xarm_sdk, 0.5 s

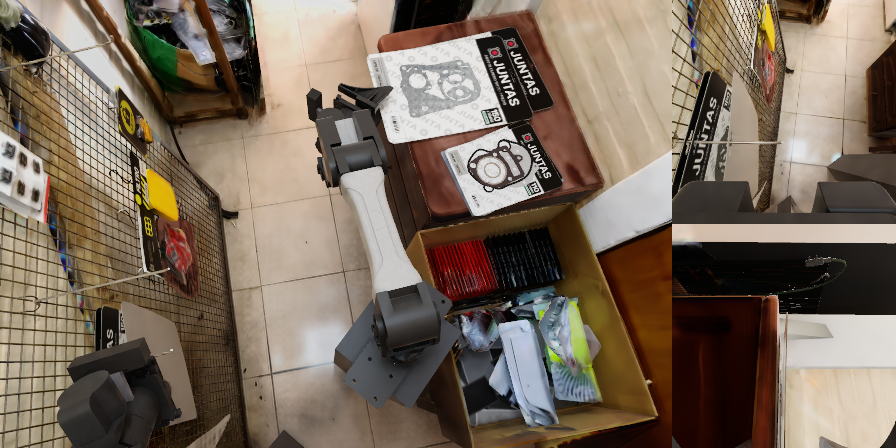R 323 -668 11, 8 -100 -3, 3 -2 100, 57. L 249 72 132, 46 -33 -82, -58 -82 1, 13. Camera 53 -116 889, 19 -26 -95, -79 -61 1
right.set_servo_cartesian([323.0, -668.0, 11.4, 91.4, 1.9, 4.9])
right.set_gripper_position(654)
left.set_servo_cartesian([248.7, 72.1, 132.1, 179.6, -34.7, -34.9])
left.set_gripper_position(145)

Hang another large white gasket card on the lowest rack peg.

right.set_servo_cartesian([323.8, -668.5, 13.8, 91.1, 1.4, 4.9])
right.set_gripper_position(673)
left.set_servo_cartesian([248.9, 72.0, 132.3, 179.6, -34.7, -34.9])
left.set_gripper_position(155)
